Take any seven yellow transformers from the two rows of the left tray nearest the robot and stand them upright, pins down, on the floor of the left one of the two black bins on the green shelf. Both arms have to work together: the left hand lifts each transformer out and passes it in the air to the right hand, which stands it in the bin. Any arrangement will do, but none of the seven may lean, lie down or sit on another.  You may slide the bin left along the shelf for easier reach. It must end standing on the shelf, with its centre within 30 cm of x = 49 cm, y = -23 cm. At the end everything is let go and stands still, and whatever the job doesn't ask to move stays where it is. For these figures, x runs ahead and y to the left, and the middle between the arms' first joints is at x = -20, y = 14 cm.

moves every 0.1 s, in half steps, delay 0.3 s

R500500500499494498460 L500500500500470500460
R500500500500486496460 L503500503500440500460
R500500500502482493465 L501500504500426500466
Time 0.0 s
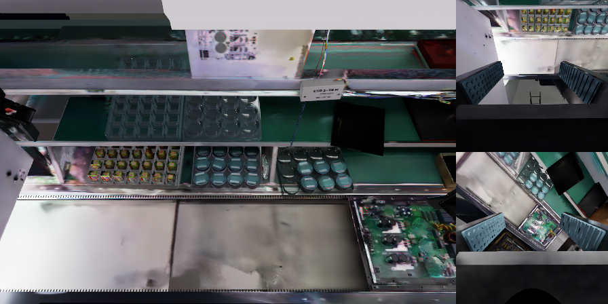C558 R606630314499595530574481564085 L386630341500600500600500499086

R498502501500480494485 L501500502501416497486
R498502501500480494500 L503500503501414497500
R500502500502480493500 L501500504500414500505
R500500500502480493500 L501500504500414500500
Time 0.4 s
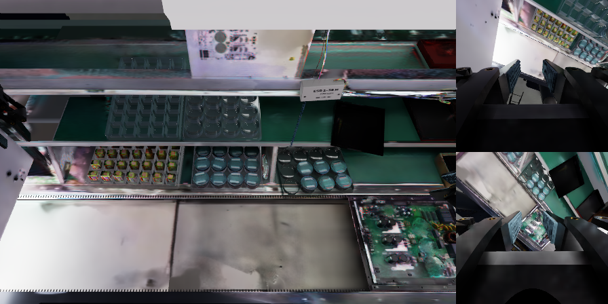C558 R606630314499595530566478572036 L386630341500600500588500547038

R500500500500480494500 L503500503502414499500
R500500500500480494500 L503500501501414497500
R498502501500480494500 L501500502499414498500
R498502501500478496500 L501500504500414500500
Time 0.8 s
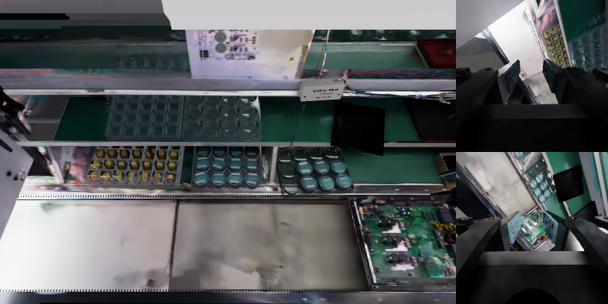C558 R606630314499595530553475581037 L385630341499600500537500593040

R500500500500478496500 L501500504500414500500
R500500500502480493500 L503500503499414498500
R497502499502480493500 L503500503502414499500
R500502500500482494500 L501500504502424499500
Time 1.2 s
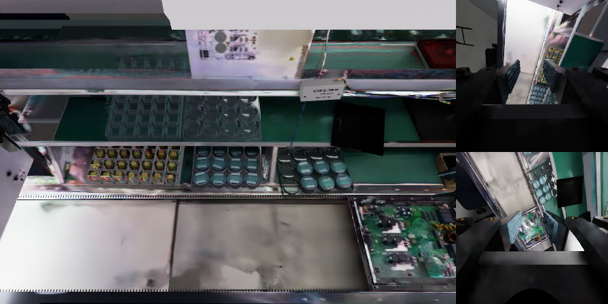C558 R606630314499595530538473588037 L385630341500600500468500595040

R500500500500486496500 L501500504499434498500
R498500501501492497500 L503500503500466500500
L503500503
hold
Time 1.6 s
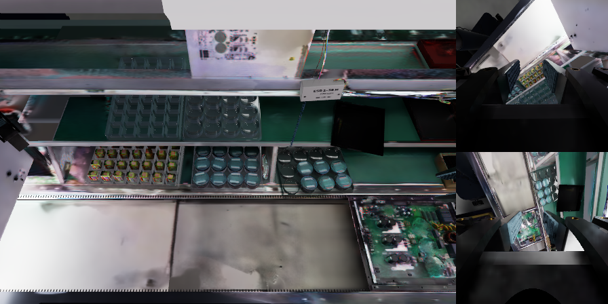C558 R606630314499595530524472593037 L385630341500600500418500557040

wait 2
L504506509502498499500
L506526528503492503500
L511556551505484507500
L518582570508478510500
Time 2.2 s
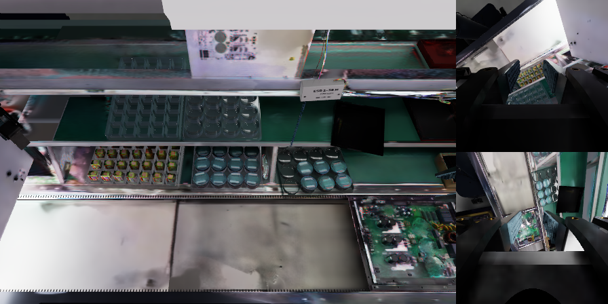C558 R606630314499595530522471593037 L385630342500600500413499549040

L524606585511474513500
L532626593514472514500
L542642593518474512500
L554654591521478509500
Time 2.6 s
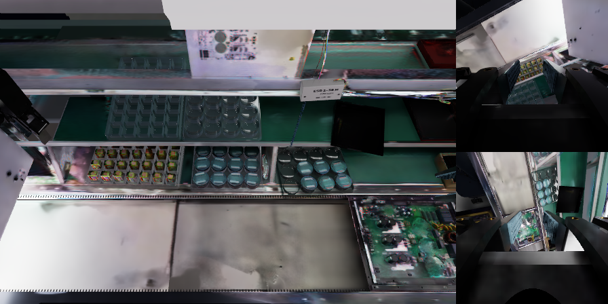C558 R606630314499595530522471593037 L388644354493600505407492536040

L566662582524480506500
L582664567524484501500
L597662551524490495500
L609654533522492489500
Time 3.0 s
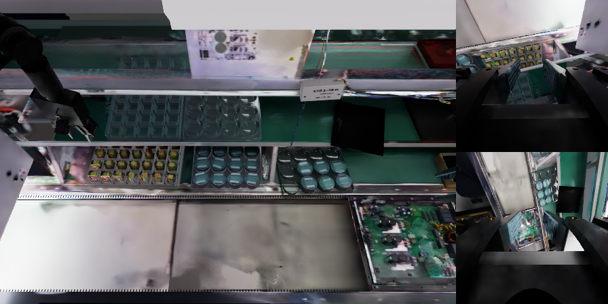C558 R606630314499595530522471593037 L397675375483597518403480513040

L616640513518496485500
L623624495515500483500
L613604486512500482500
L601582478510500481500
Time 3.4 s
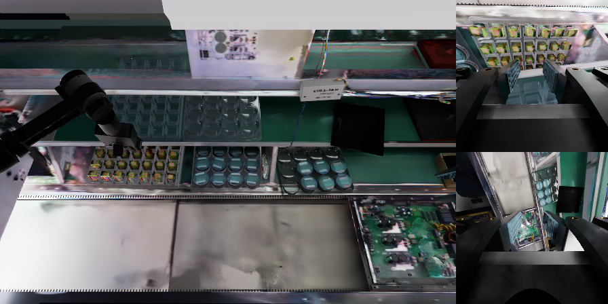C558 R606630314499595530522471593037 L418709385485593533401484500040

L576558479506500487500
L544532485502502493500
L518510495
L504502499
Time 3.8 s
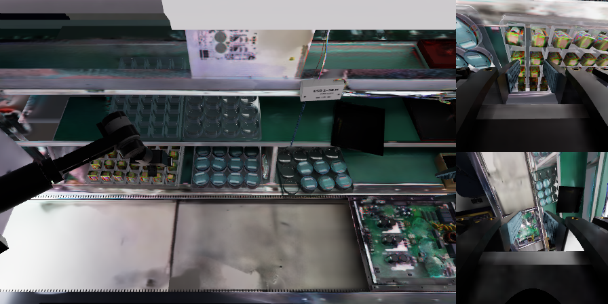C558 R606630314499595530522471593037 L441729382496591541400497498040

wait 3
L501502504
L504504505
L504504505500498500500
L506502504
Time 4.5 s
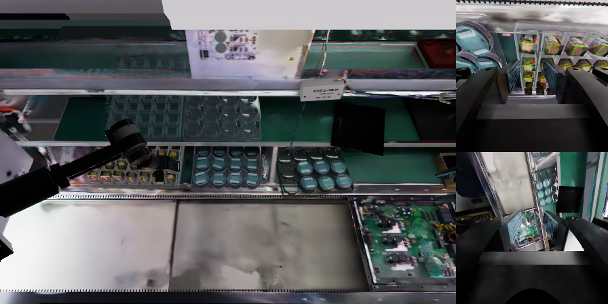C558 R606630314499595530522471593037 L445732381499591542400499499040

L506502504
L505504502
L503502503
L503502503
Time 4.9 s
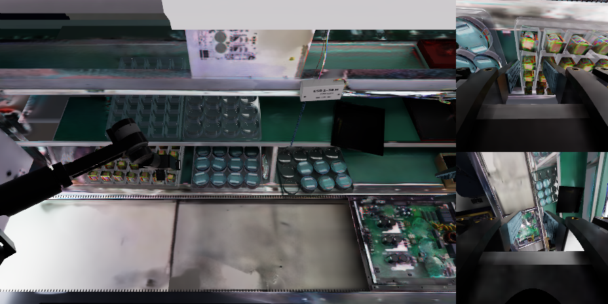C558 R606630314499595530522471593037 L445732382498591542400499498040

L503502503500498500500
L503502503
L503502501
L501504502
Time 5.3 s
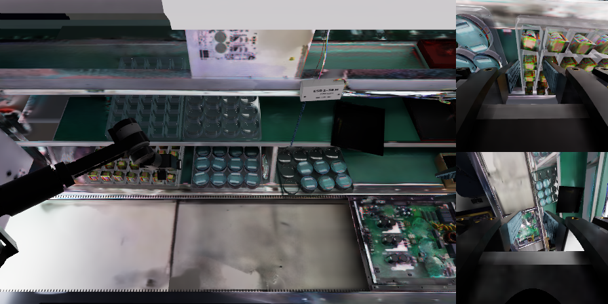C558 R606630314499595530522471593037 L446733383498591542400499497040

L499504503
L501504502
L501504502
L501506502
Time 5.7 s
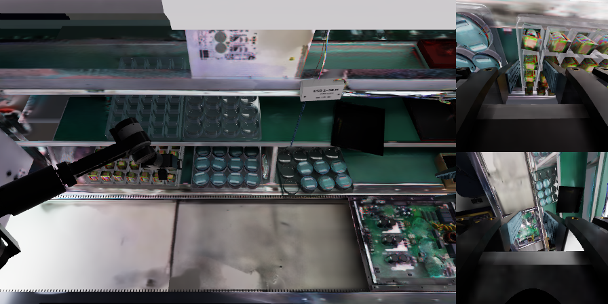C558 R606630314499595530522471593037 L446733384498591542400499497040

L501504502
hold
hold
hold
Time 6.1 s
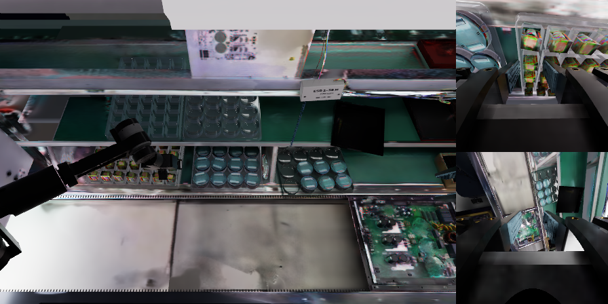C558 R606630314499595530522471593037 L446734384498591542400499497040

hold
L502508506
L504516511
L504520511
L502522512
L502520510
L500516506
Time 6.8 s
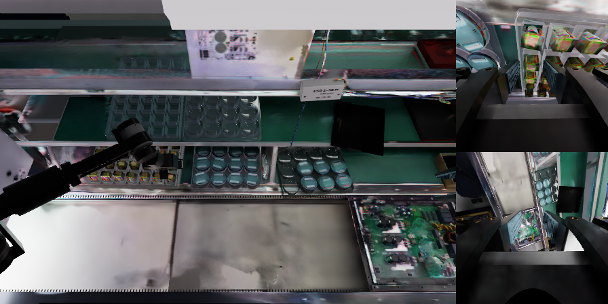C558 R606630314499595530522471593037 L447736386498591542400499497040

L500512504
L500510504
L501506502
L501504502
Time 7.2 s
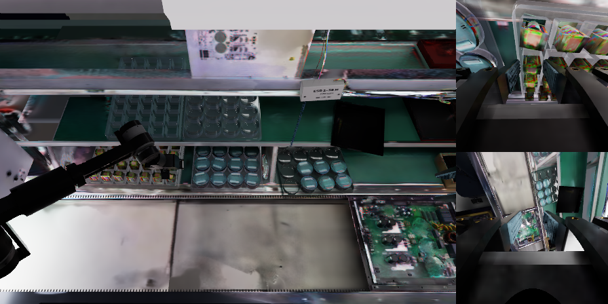C558 R606630314499595530522471593037 L447740388498591542400499497040

L501502502500500500490
L500500500500500500490
L500500500500500500492
hold
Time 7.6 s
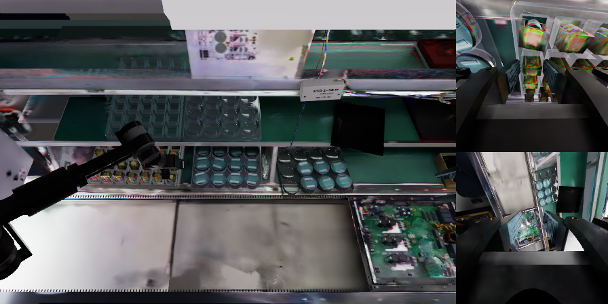C558 R606630314499595530522471593037 L447741388498591542400499497039

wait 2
L500496500
L500490500
L500482500
L500476500
L500476500
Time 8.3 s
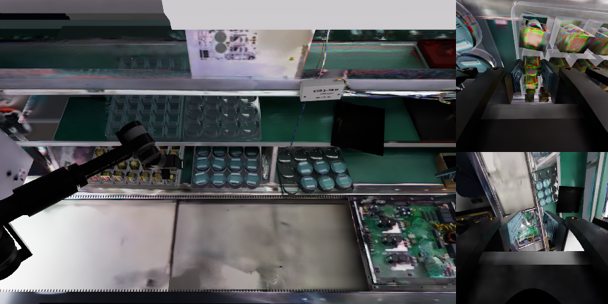C558 R606630314499595530522471593037 L447741388498591542400500497031

L500476500
L498474501
L500474500
L500476500
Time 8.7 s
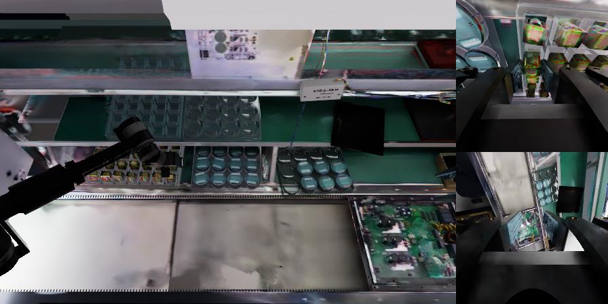C558 R606630314499595530522471593037 L448737388498591542400499497031

L499476498
L500476494
L500478489
L499480487
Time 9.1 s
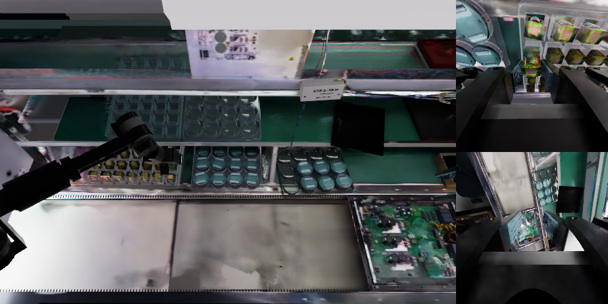C558 R606630314499595530522471593037 L448731388498591542400500497031

L499482485
L498490490
hold
hold
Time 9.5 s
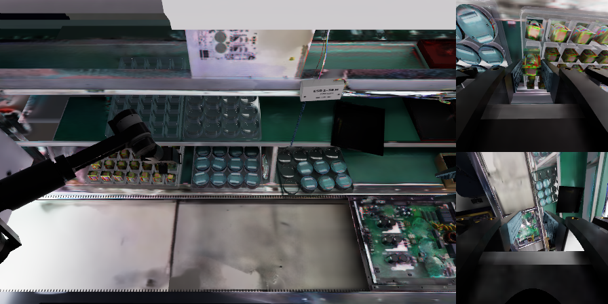C558 R606630314499595530522471593037 L448727385498591542400500497031

hold
R493504505498496501500
R473514519497488503500
R446530538496478506500
R419546551495468508500
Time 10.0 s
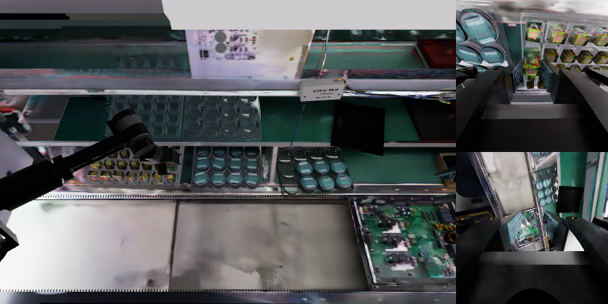C558 R606630314499595530522471593037 L448726384498591542400500497031

R393564556494460511500
R369580555491456516500
R349592548490454523500
R335598534488456530500
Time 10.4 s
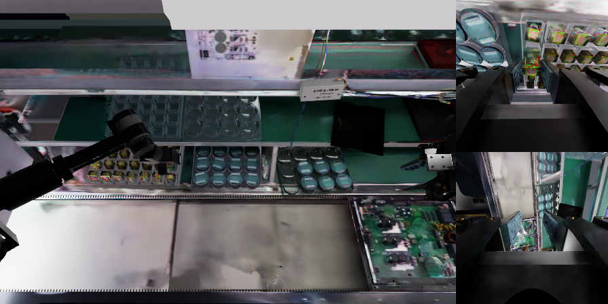C558 R592637324488596526504474597037 L448726384498591542400500497031

R327600520488462535500
R331598505488468537500
R337592494489474539500
R352580489490482536500
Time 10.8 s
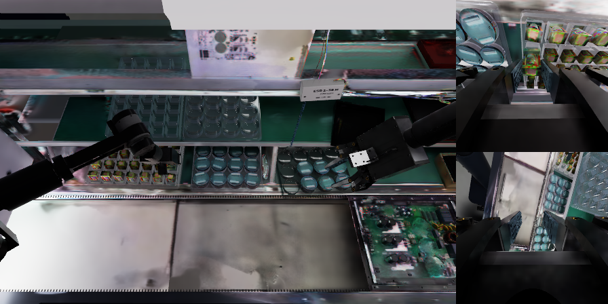C558 R558656333463592512475478594037 L448726384498591542400500497031

R374568484491490531500
R397554484491494527500
R427540488493498520500
R458524492495500510500
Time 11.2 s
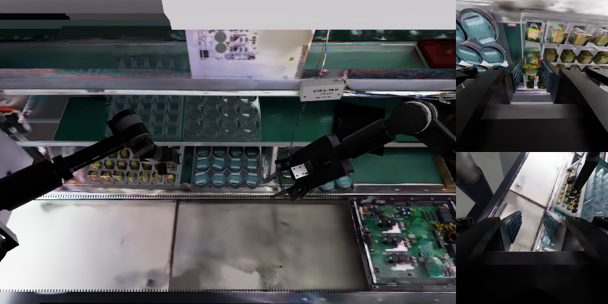C558 R525674333438579498465475590037 L448726384498591542400500497031

R486510497
hold
hold
hold
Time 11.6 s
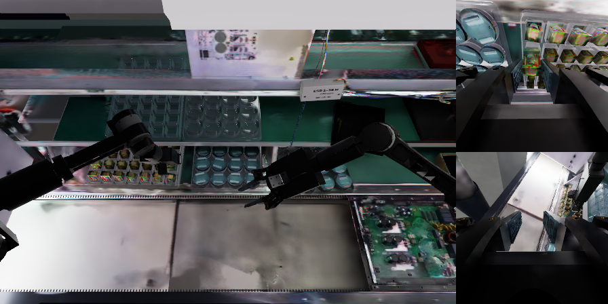C558 R511681331429570494466474591037 L448726384498591542400500497031

hold
L518486497502508499500
L567452480506530498500
L623412452513556499500
L657382418518576502500
L665370378521588505500
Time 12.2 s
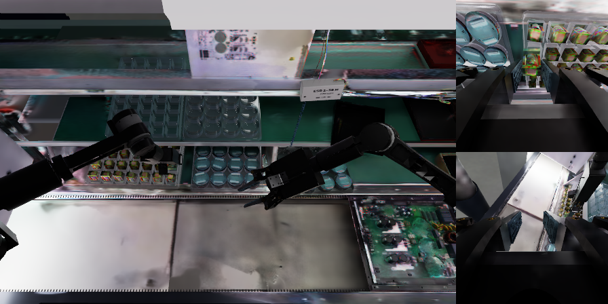C558 R511681331429570494466474591037 L451723383501590543400500504031

L653376347524594508500
L623398330527590509500
L588424333525578510500
L554452361521562511500
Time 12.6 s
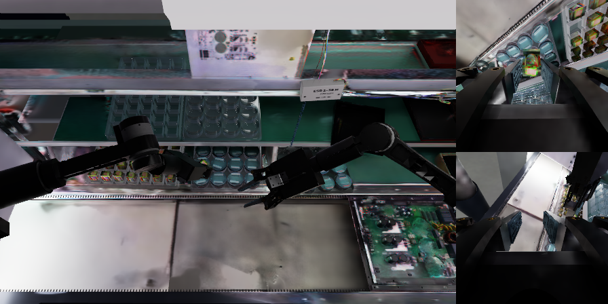C558 R511681331429570494466474591037 L485698362527585546420492560031

L526476417514536508500
L508492471503512503500
L502498495
hold
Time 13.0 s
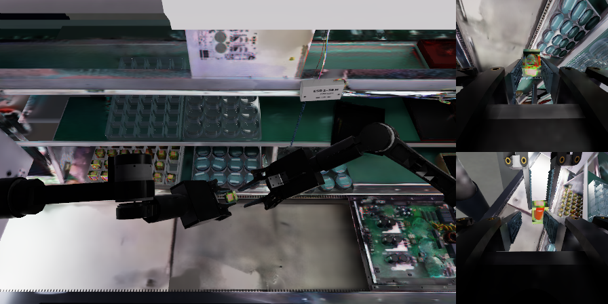C558 R511681331429570494466474591037 L501684332544580541461476589031

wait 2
R494506500500500500510
R487514501501498502510
R483516500501498502507
R483518500
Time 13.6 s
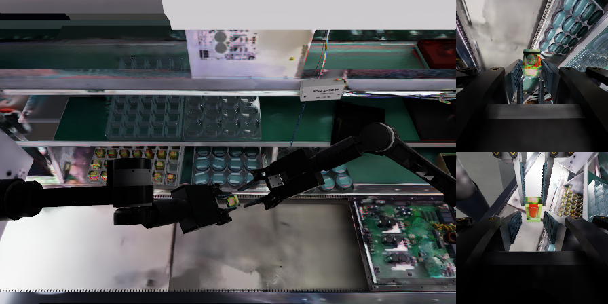C558 R511681331429570494466474591037 L502683328545580540466474590031

R482518498
R484516498
R484516498
R484516498
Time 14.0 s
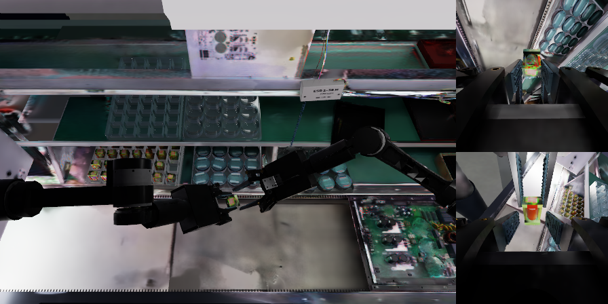C558 R507685331428570493466473590045 L502683328545580540466474590031

R490510497
R491508499
R489510500
R491508499
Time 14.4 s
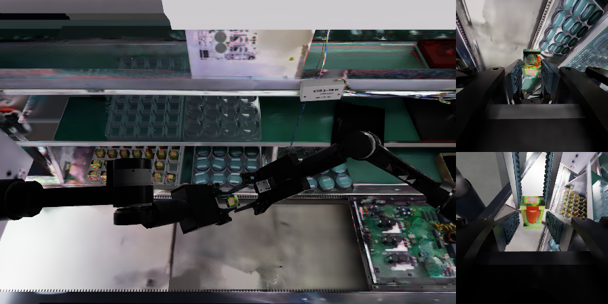C558 R504688331428570493466474590045 L502683328545580540466474590031

R495506498
R497504499500500500483
R500502500500500500483
R500500500500500500489
